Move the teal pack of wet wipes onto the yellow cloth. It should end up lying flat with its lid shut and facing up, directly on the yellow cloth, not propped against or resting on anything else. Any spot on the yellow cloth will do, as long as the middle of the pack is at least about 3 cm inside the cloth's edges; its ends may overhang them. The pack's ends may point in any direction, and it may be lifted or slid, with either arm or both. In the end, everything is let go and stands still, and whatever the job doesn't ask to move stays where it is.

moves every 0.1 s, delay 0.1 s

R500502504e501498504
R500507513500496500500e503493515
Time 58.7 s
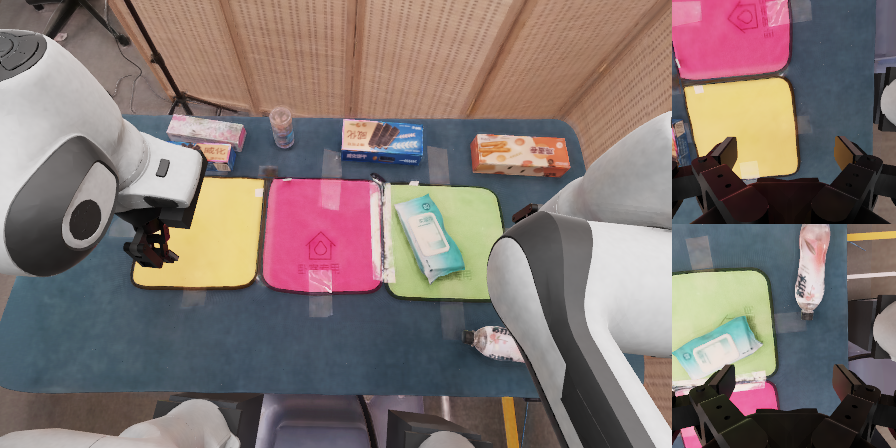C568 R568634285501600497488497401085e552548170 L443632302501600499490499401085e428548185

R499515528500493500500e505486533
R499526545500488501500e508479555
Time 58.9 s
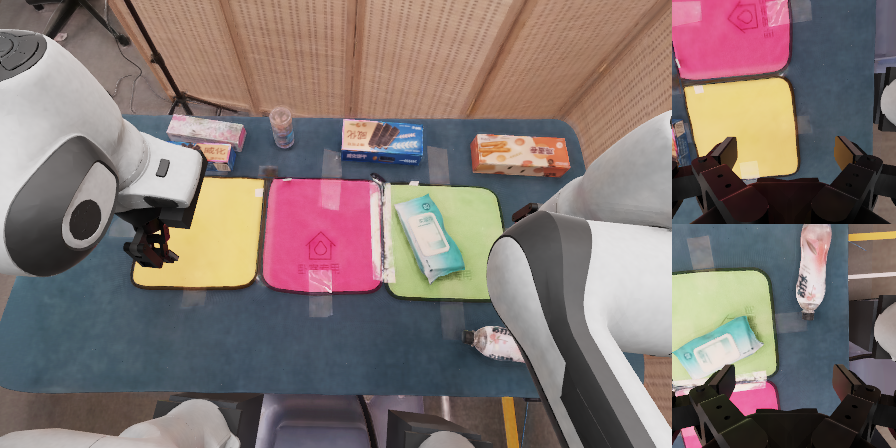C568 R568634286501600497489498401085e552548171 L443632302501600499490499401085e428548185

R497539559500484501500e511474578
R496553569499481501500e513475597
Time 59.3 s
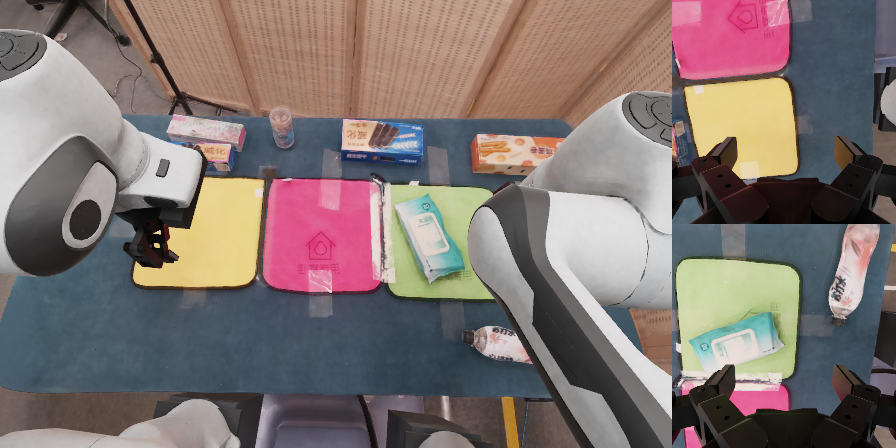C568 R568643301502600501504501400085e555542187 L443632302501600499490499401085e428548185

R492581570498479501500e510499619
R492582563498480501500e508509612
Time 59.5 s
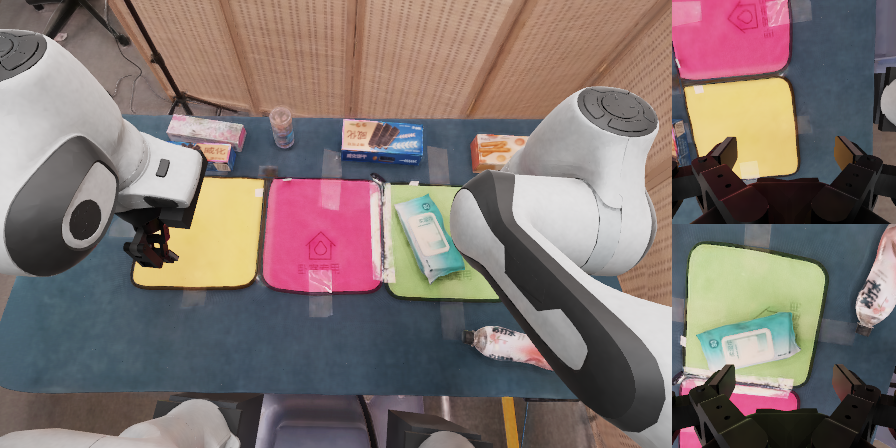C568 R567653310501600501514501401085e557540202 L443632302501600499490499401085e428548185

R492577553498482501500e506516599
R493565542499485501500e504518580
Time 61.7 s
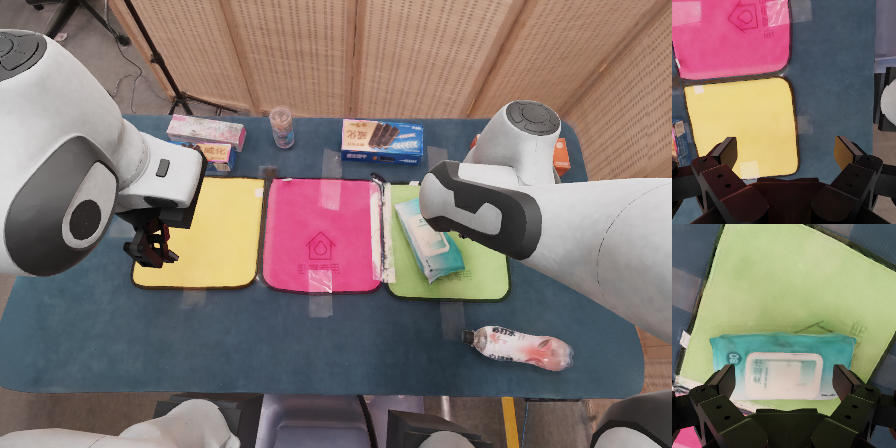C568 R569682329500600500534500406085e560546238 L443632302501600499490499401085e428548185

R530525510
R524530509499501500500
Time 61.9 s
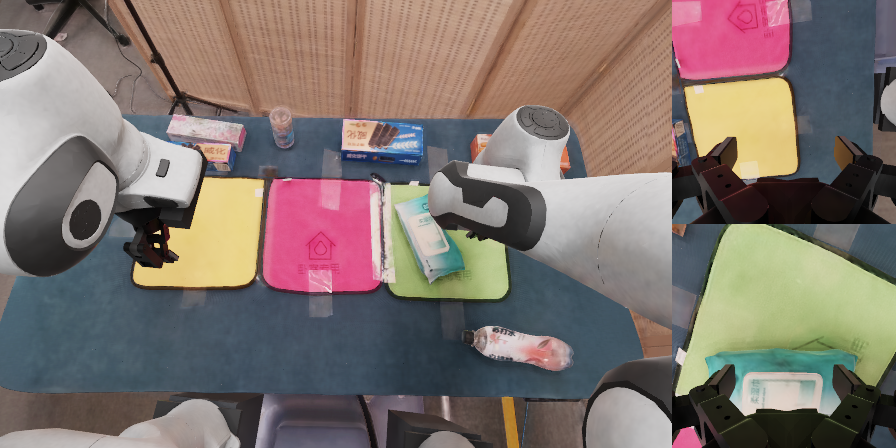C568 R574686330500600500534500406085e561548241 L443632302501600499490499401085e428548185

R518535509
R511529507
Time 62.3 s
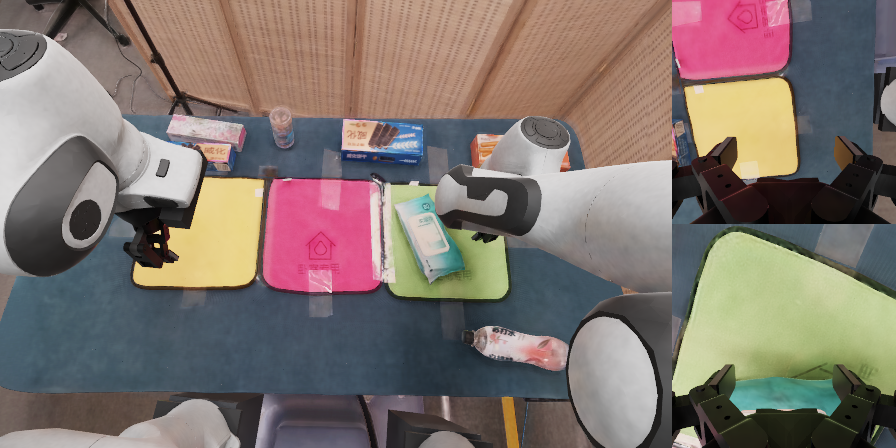C568 R578694331500600499533499406085e563552248 L443632302501600499490499401085e428548185

R499528501
R498523501
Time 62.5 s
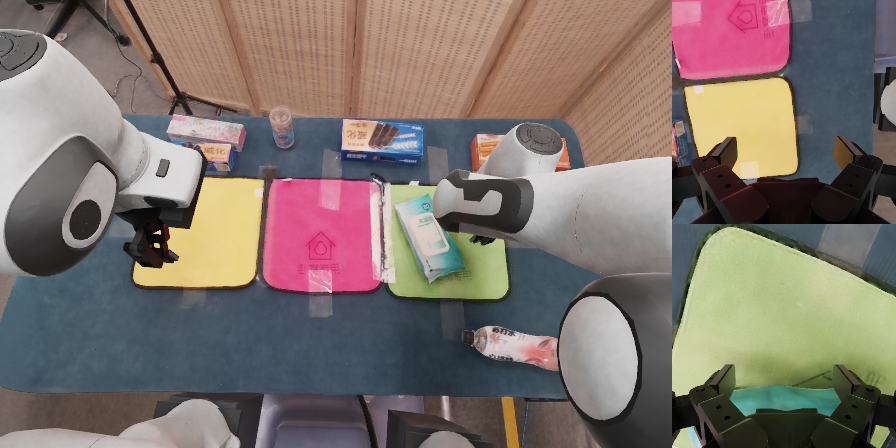C568 R579699331501600499533499406085e563554252 L443632302501600499490499401085e428548185

R493515500
R489508499
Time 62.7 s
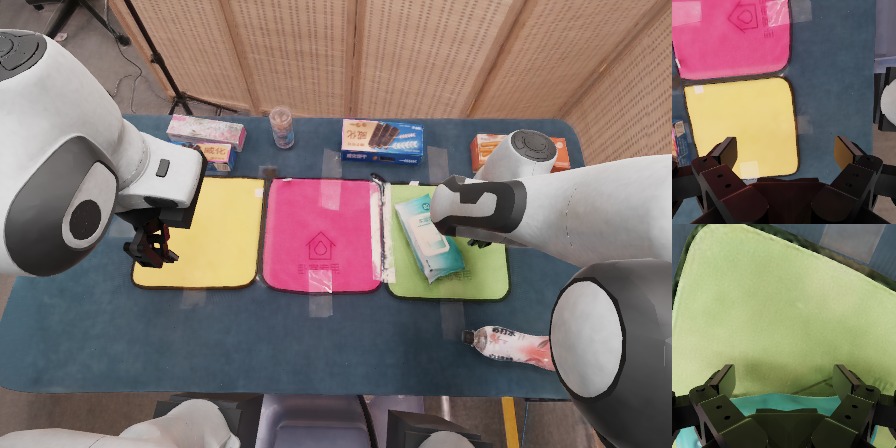C568 R579702331501600499533499406085e564555253 L443632302501600499490499401085e428548185

R486503498
R484501497
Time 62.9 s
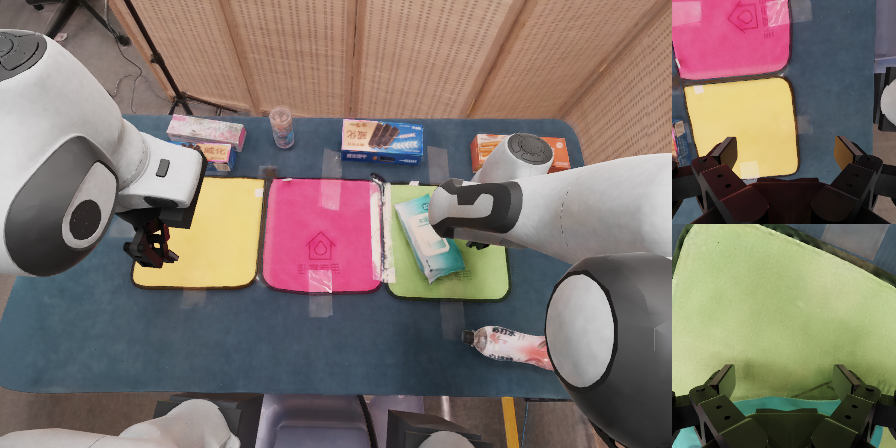C568 R578703331501600499534499406085e563556254 L443632302501600499490499401085e428548185

R484501496
R485501494
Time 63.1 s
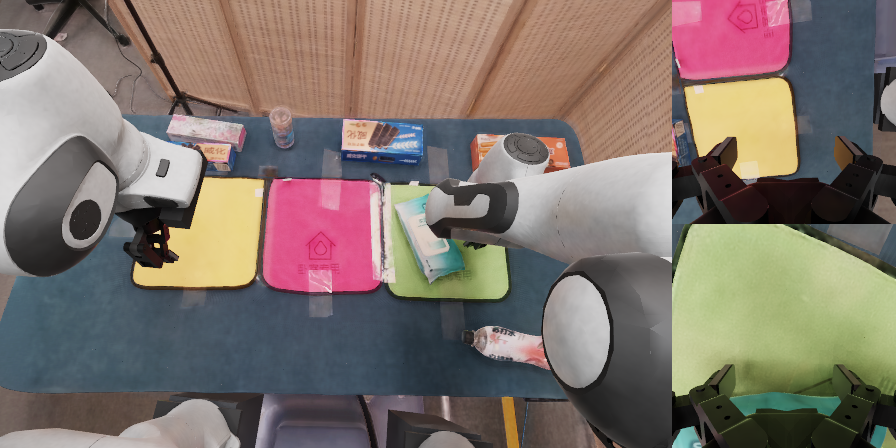C568 R576703331501600499535499406085e563556254 L443632302501600499490499401085e428548185

R485502492
R487502492
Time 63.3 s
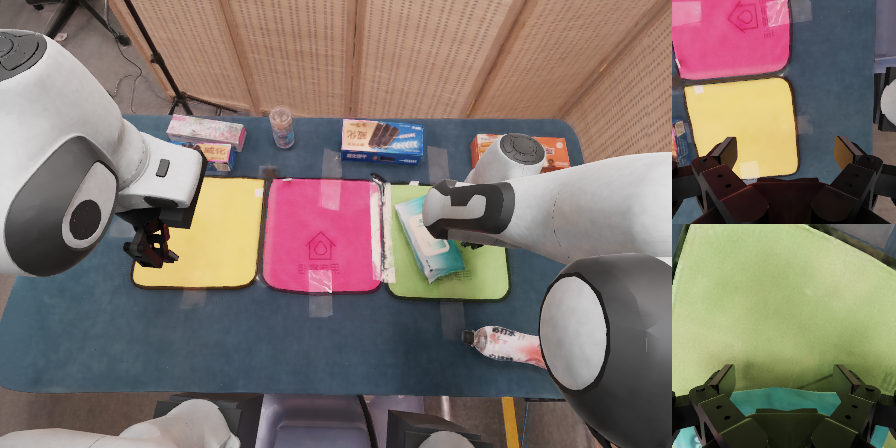C568 R575704331501600499535499406085e562556254 L443632302501600499490499401085e428548185

R489501493501503501500
R492500494501503500500
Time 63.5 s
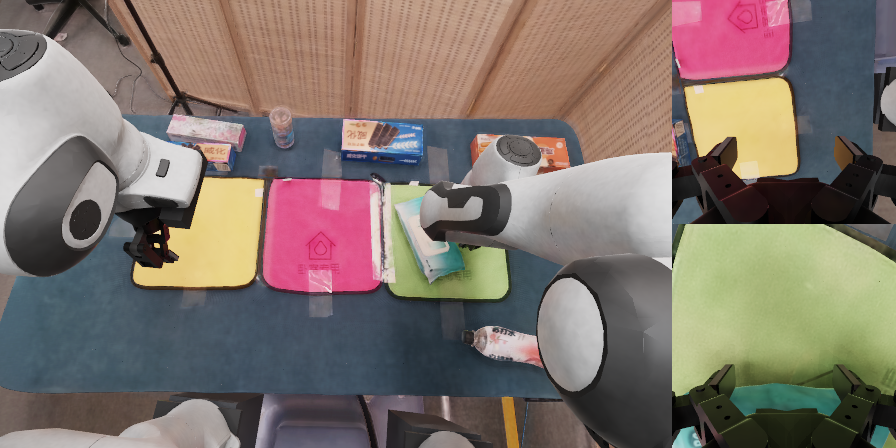C568 R574704330500600499535499406085e562556255 L443632302501600499490499401085e428548185

R493499494
R494499494
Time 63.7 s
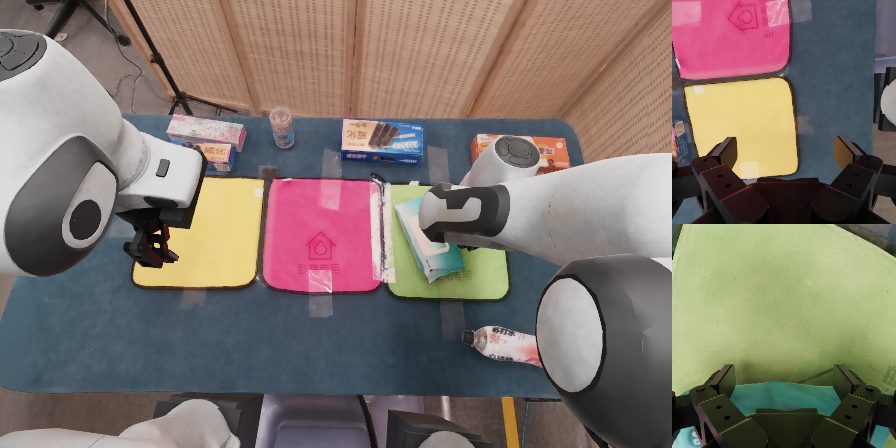C568 R573704330500600499534499406085e562556255 L443632302501600499490499401085e428548185

R495499495
R496498495
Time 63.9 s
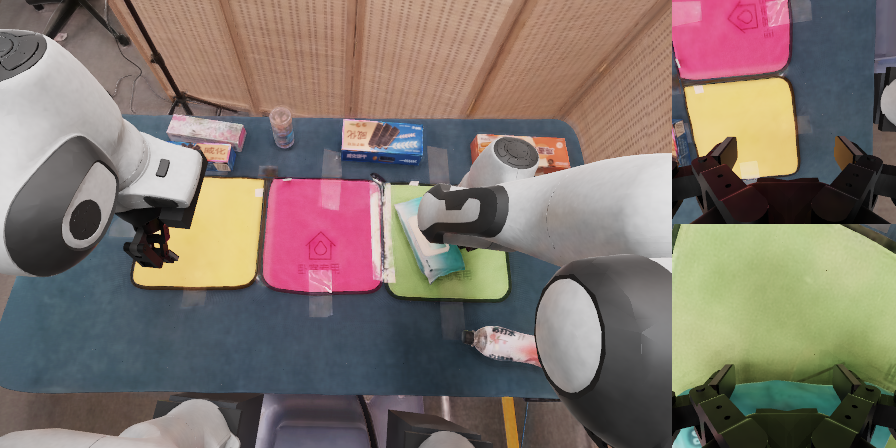C568 R573704330500600500533500406085e562556255 L443632302501600499490499401085e428548185

R497497496
R498497496
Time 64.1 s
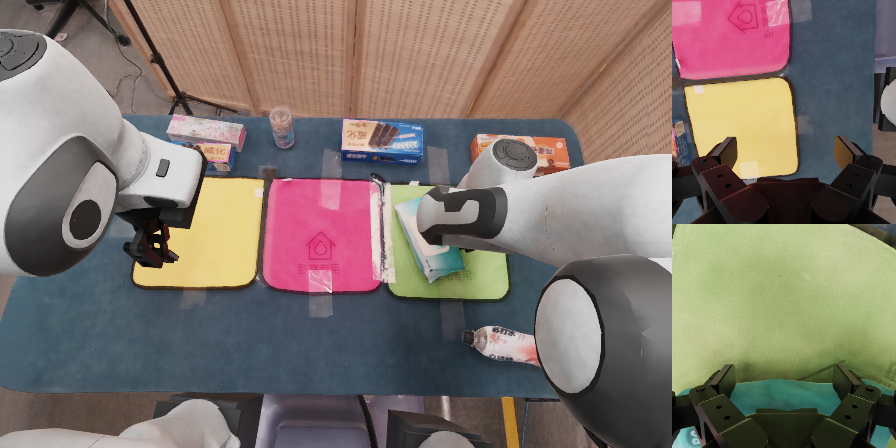C568 R572705330500600500533500405085e562556254 L443632302501600499490499401085e428548185

R498497497
R499497498
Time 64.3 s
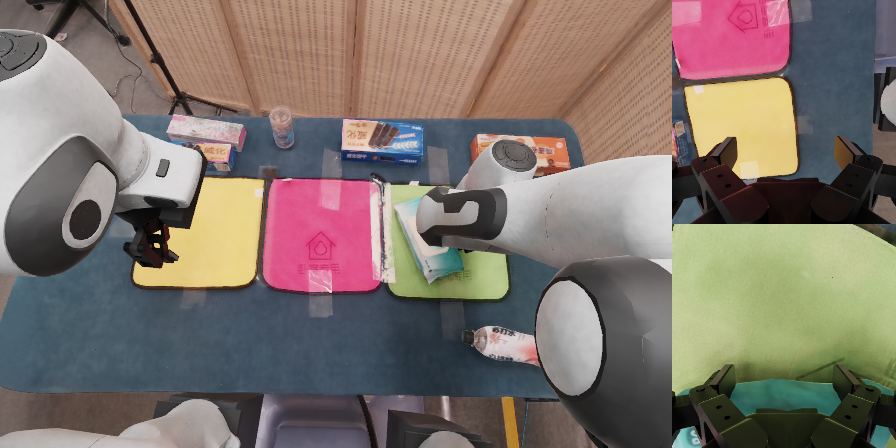C568 R572704329500600500532500405085e562556254 L443632302501600499490499401085e428548185

R500498499
R501498500
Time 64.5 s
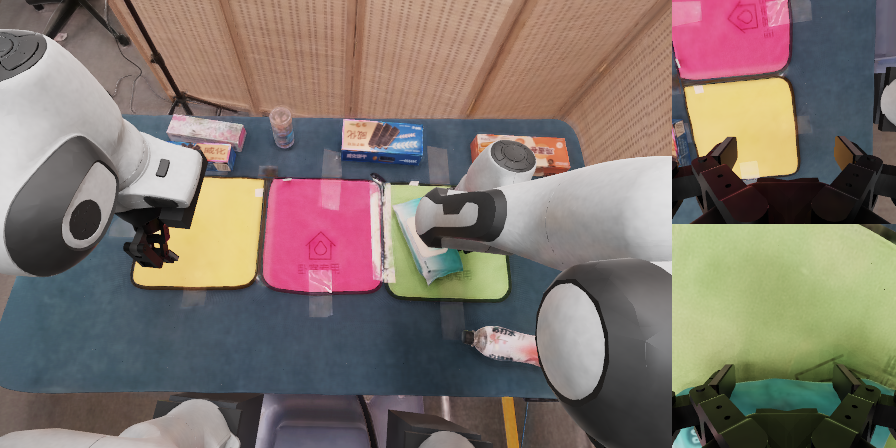C568 R571704329500600500532500405085e562556254 L443632302501600499490499401085e428548185

R502499500
R502500500
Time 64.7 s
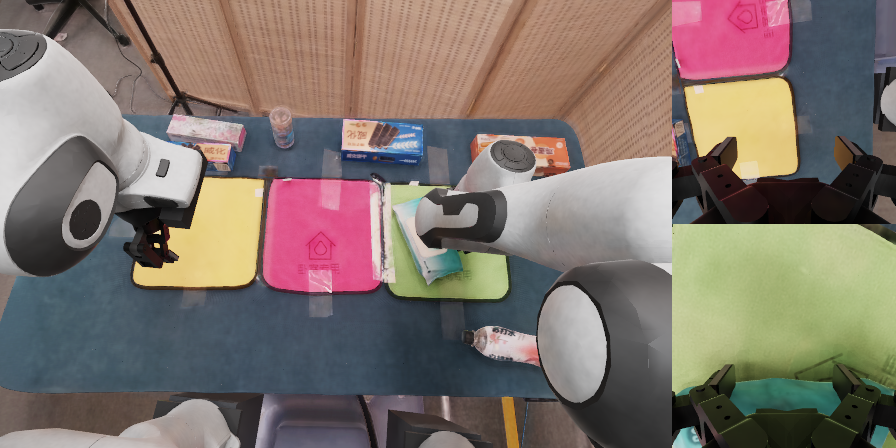C568 R571704329501600500533500405085e562555253 L443632302501600499490499401085e428548185

R502500500
hold
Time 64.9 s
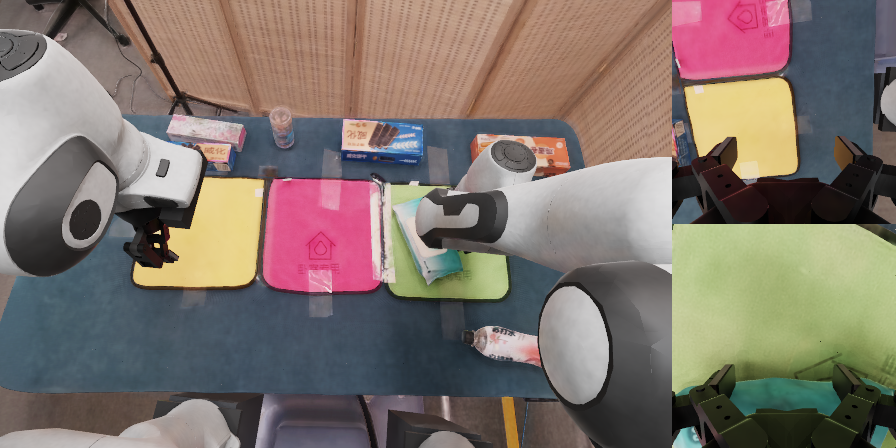C568 R571704329501600500533500405085e562555253 L443632302501600499490499401085e428548185

hold
hold
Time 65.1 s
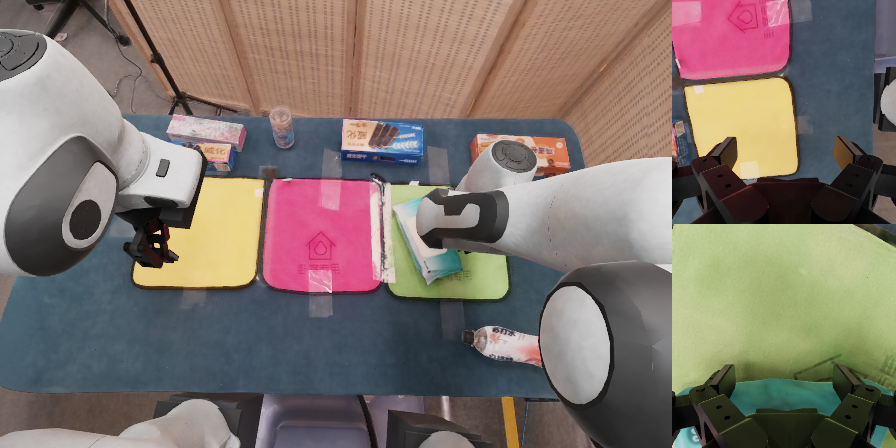C568 R572704329501600500533500405085e562555253 L443632302501600499490499401085e428548185

hold
R493501496500504501500 L500489500
R486501492500508501500 L500477500
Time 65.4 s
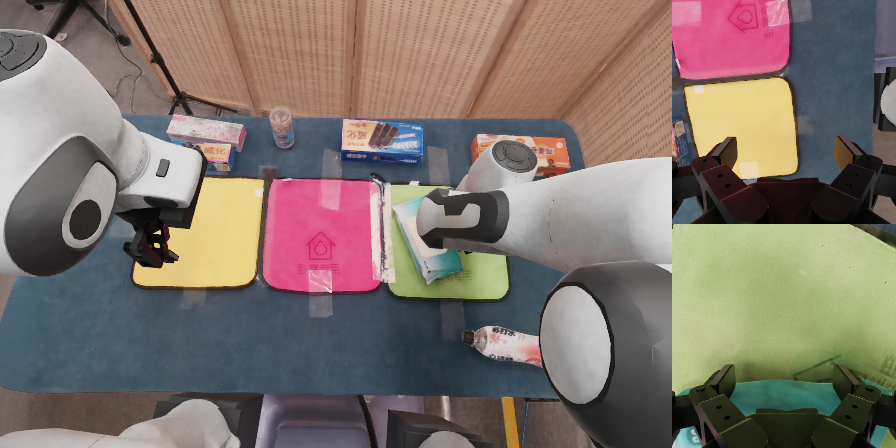C568 R572704329501600500532500405085e562555253 L443632302501600499490499401085e428548184

R477500488500512501500 L500463499
R470500485500515500500 L500453498
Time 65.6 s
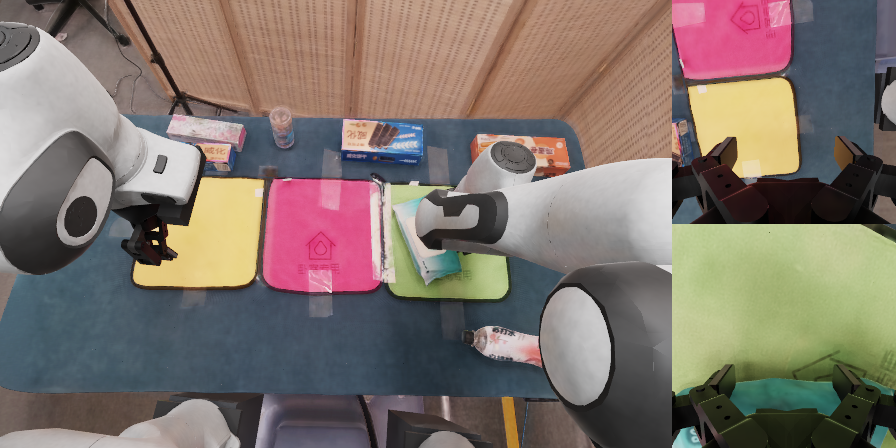C568 R571704328500600500529500404085e561555253 L443629302501600500490500401085e428549184

R466499485500515500500 L500451497
R462499485501517500500 L500450497
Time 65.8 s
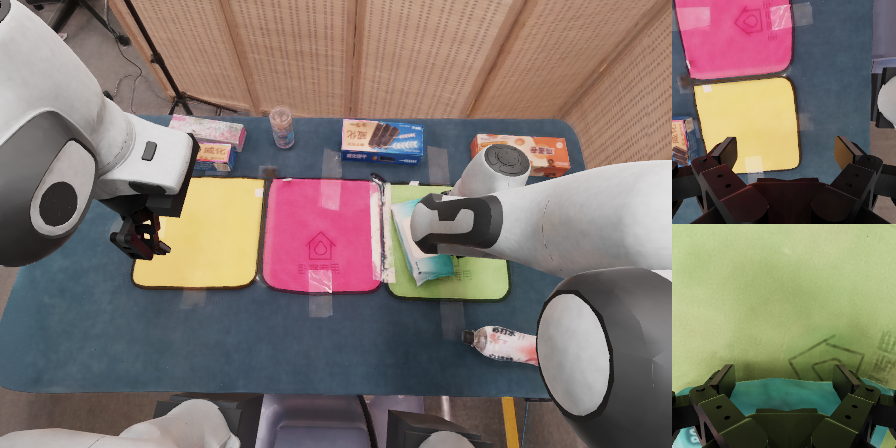C568 R566704325500600499520499402085e560554252 L443621303501600500490500401085e428549183

R462499486501518500500 L500451497
R462499486501519500500 L500451497
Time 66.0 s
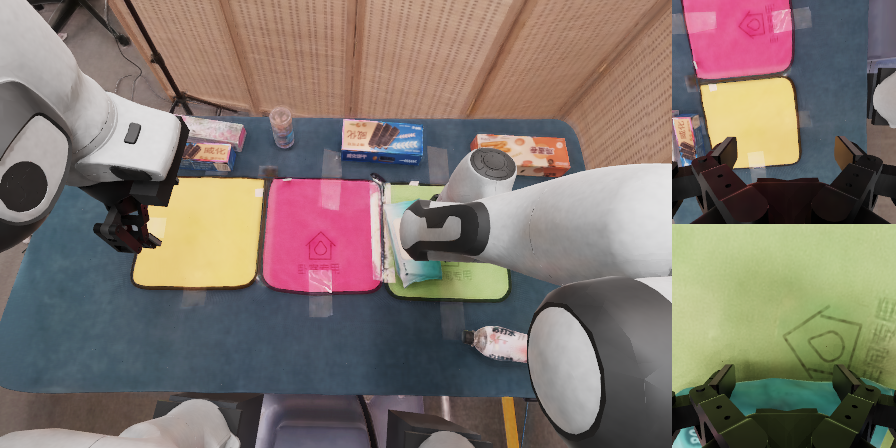C568 R561704324500600499515499401085e558554251 L442615302501600501490501401085e428550182

R461499490501517500500 L500451497
R460498494502514500500 L500451498
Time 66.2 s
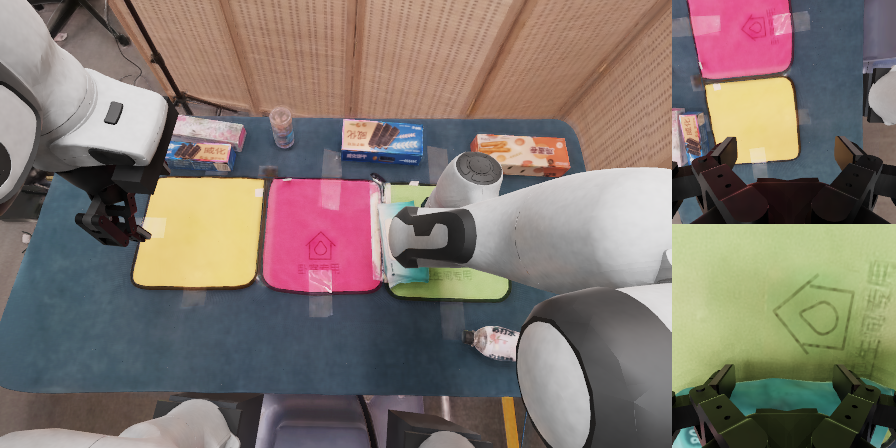C568 R554704321500600498504498400085e555553250 L442606302501600501490501401085e428550182

R459498497502511500500 L501451499
R456498500502508500500 L501453500497500500500
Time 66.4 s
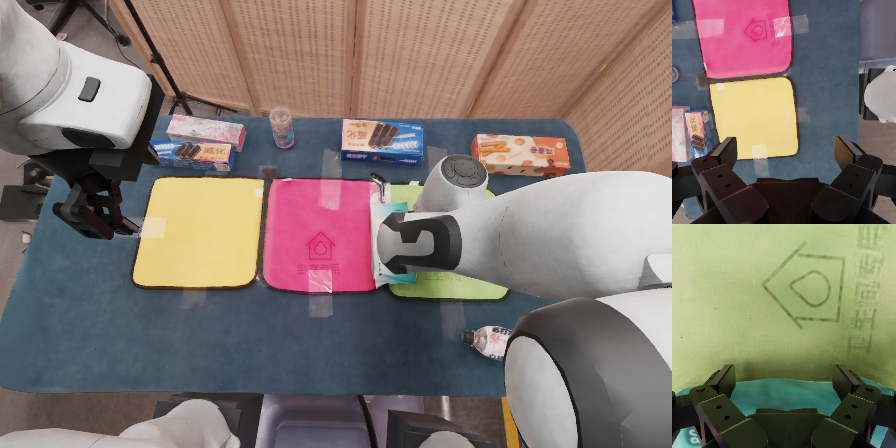C568 R550704321500600498500498400085e553553250 L442600302501600502490502401085e428550182

R453499502501505500500 L501455501497500500500
R452499504501503500500 L501457501496500500500
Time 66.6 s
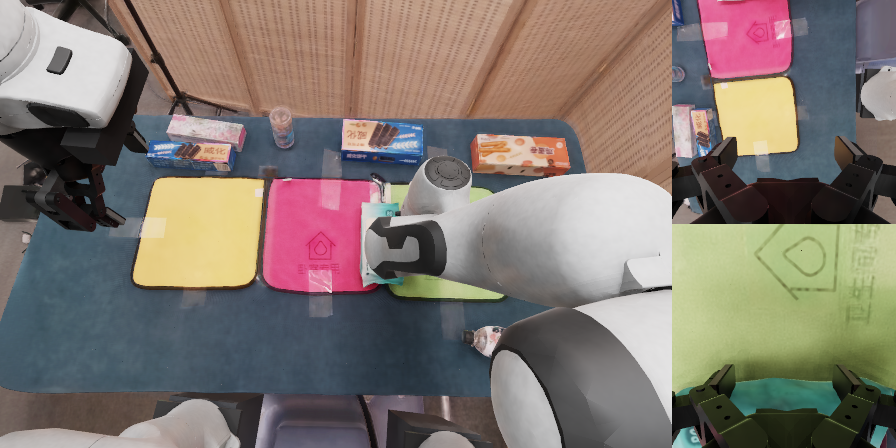C568 R543704320500600499497499400085e551553249 L442593301501600502490502401085e428549183

R451500506 L502465502496500500500
R449500507 L502473502496500500500
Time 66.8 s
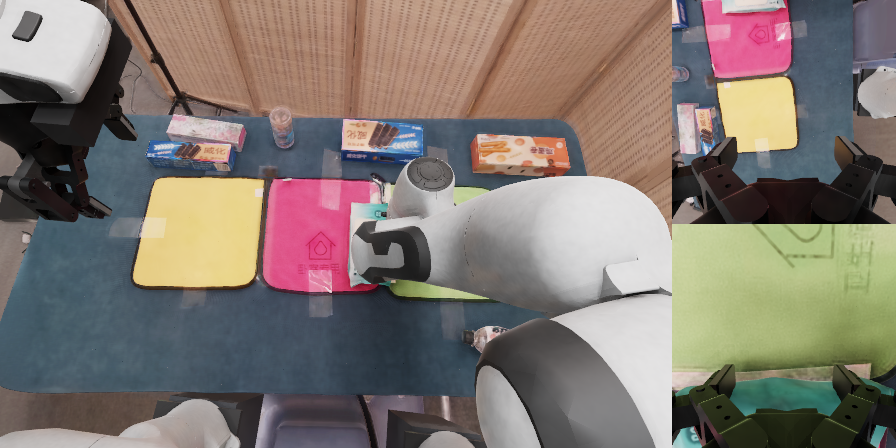C568 R536704320500600499496499400085e548553249 L442587301501600502490502401085e428549184

R450501508 L502479502496500500500
R449503508 L502488501496500500500
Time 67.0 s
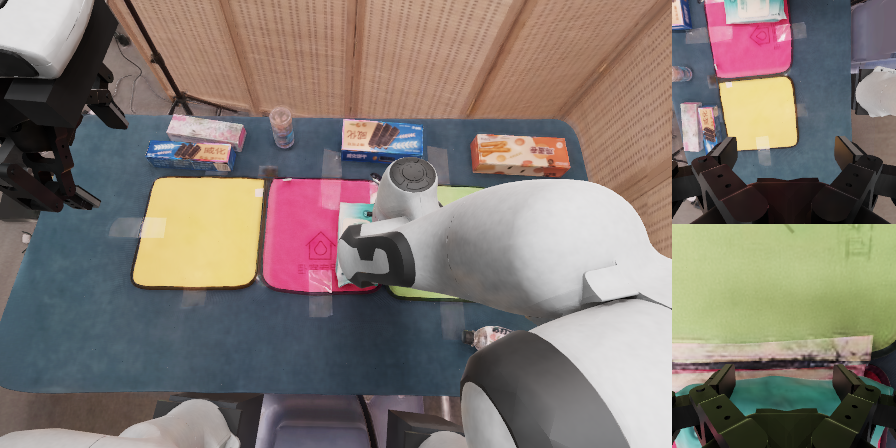C568 R530703320500600500495500400085e546553248 L442583302501600502490502401085e428548186

R448505508 L502494501496500500500
R447507509 L502498500497500500500
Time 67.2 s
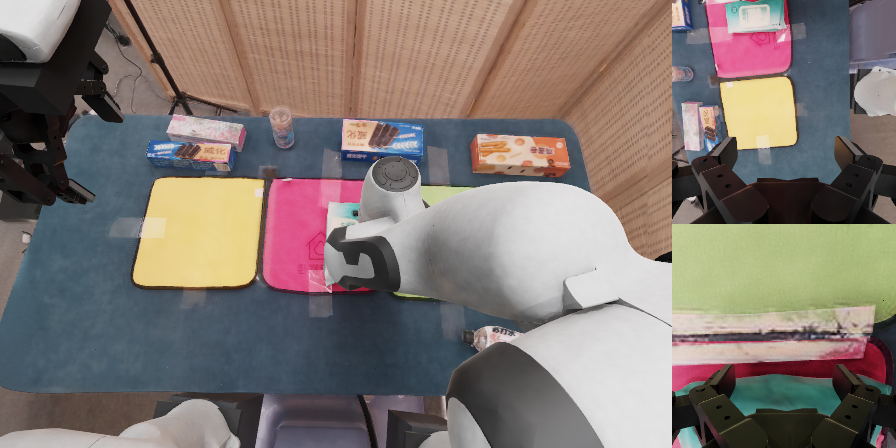C568 R523702321500600501495501400085e543553248 L442581302501600502490502401085e428547187

R446508509 L502499499497500500500
R446508510 L502499499
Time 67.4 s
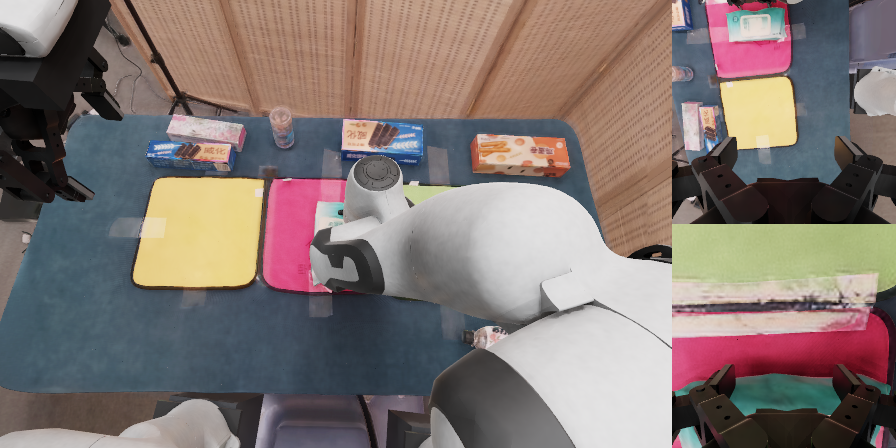C568 R515702321500600501495501400085e541554248 L442580302501600501490501401085e429547187

R447508510 L502499499
R447508509
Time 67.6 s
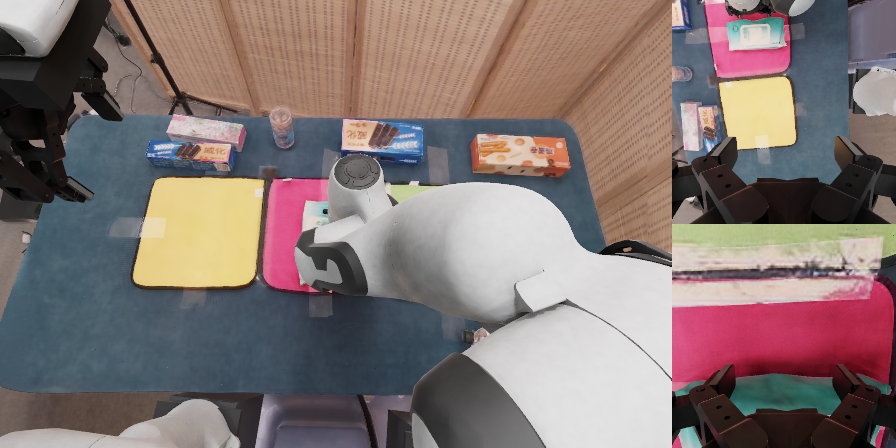C568 R506702322499600501495501400085e538555249 L442580302501600500490500401085e429547188

R446508509
R446508509
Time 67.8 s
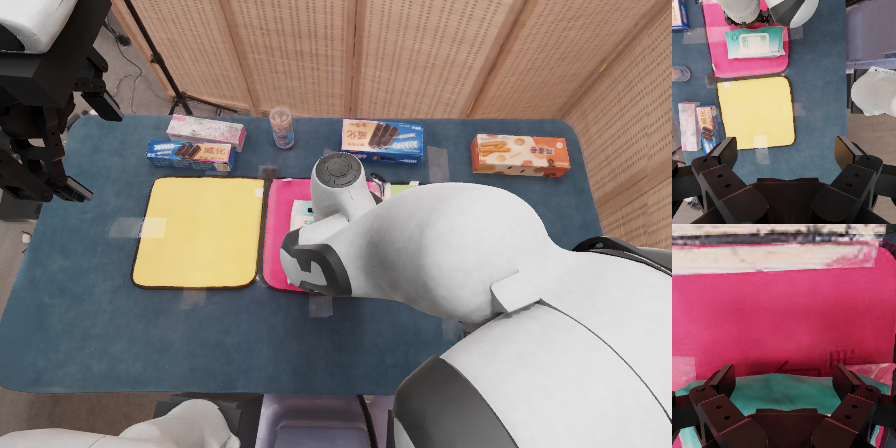C568 R501702322499600501495500400085e536556249 L442580302501600499490500401085e429547188

R445508509
R445508509
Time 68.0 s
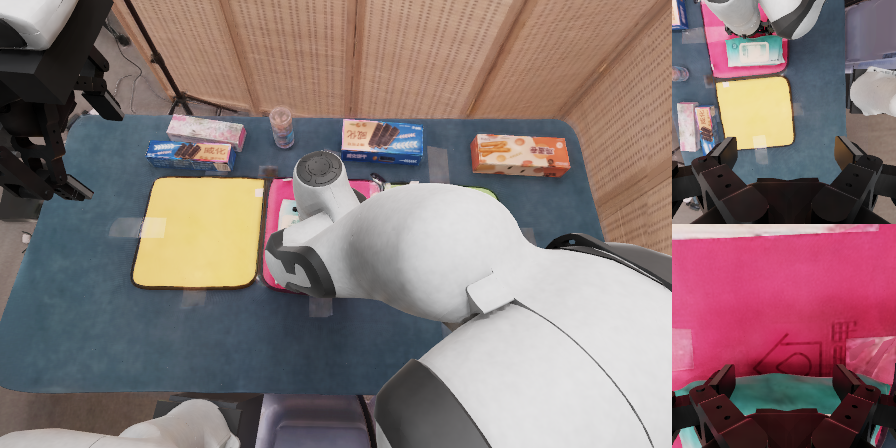C568 R494702322499600500495500400085e533557250 L442580302501600499490499401085e429546189

R445508509
R445509509
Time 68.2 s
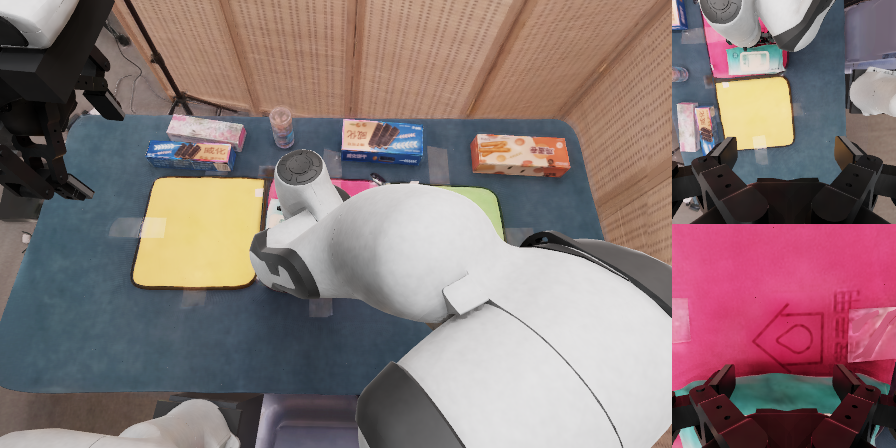C568 R485702323499600500495500400085e529559251 L442580302501600499489499401085e429546189

R444509509
R445509509
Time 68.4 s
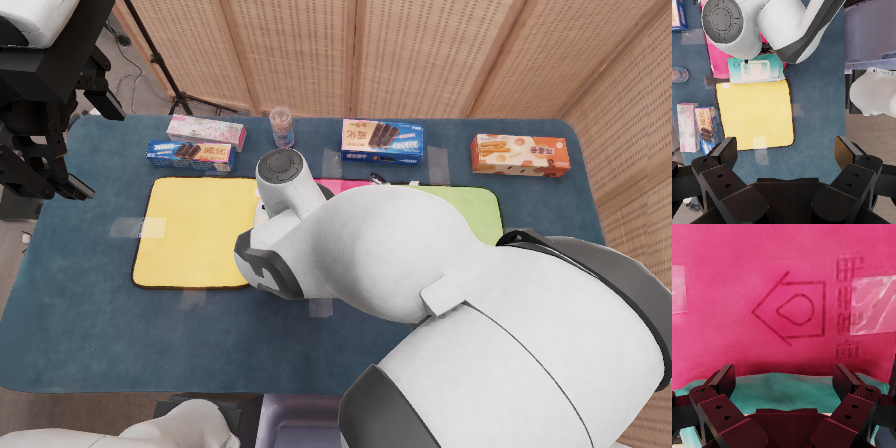C568 R479701323499600500495500400085e527561251 L443580302501600499489499401085e429546189

R444510509
R444510509
